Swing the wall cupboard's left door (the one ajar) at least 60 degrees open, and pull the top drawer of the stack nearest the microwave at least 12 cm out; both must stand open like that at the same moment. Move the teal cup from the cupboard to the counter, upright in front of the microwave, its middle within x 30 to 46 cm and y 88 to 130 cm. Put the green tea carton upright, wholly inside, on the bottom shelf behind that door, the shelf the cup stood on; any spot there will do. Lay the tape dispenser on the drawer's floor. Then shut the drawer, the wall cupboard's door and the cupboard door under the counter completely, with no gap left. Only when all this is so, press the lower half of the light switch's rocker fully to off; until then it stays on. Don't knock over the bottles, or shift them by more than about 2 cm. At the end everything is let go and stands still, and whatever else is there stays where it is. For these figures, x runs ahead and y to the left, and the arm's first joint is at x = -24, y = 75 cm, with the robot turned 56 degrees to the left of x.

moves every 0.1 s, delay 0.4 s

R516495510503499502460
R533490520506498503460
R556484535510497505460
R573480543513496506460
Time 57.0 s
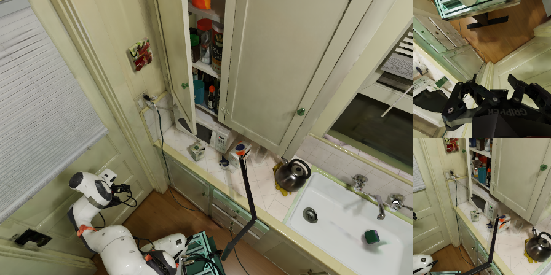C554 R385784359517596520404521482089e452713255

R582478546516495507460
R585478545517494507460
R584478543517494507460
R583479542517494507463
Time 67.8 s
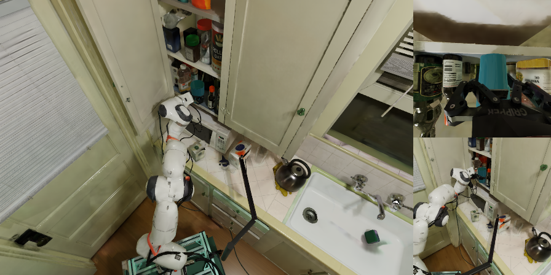C554 R491739510552537576417500556077e461731345

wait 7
R494492490
R487484480
R471484456
R457487431
R447504414
R445519402
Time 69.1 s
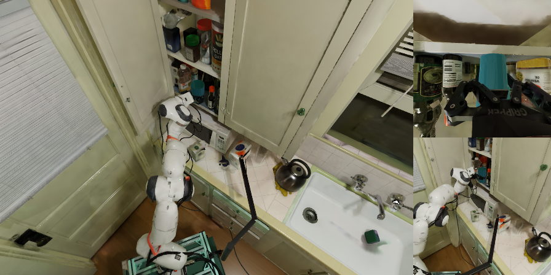C554 R491738510552538577417500556076e460730344

R455550411499501500490
R466574423
R478594442
R484602458500499502490
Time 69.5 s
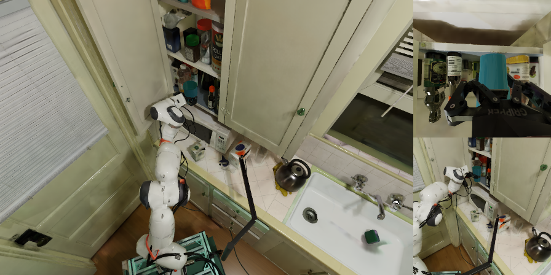C554 R478734500551537578416500555076e456722334

R487603471
R487599479501498503490
R487598487502498503490
R488597493502498503490
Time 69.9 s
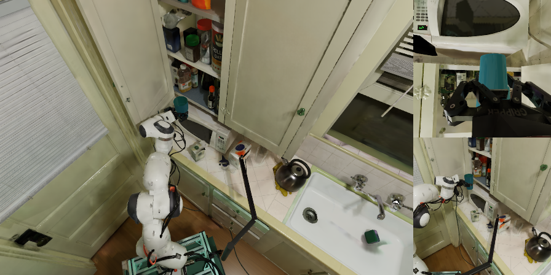C554 R466753483552537577417502555076e450713321

R491594497
R494590499
R496579499
R498568498
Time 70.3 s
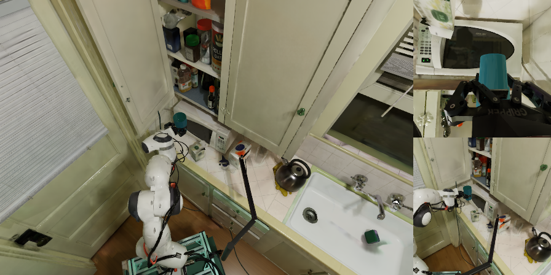C554 R462783479550538578416502554076e451715324

R499554498
R500544498
R500533499
R500526500
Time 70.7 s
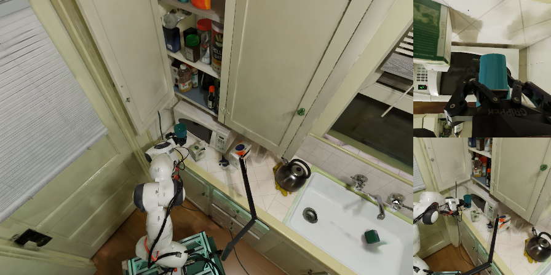C554 R460810479550538578415502553076e452721335

R500520500
R500517500
R500511500
R500507499
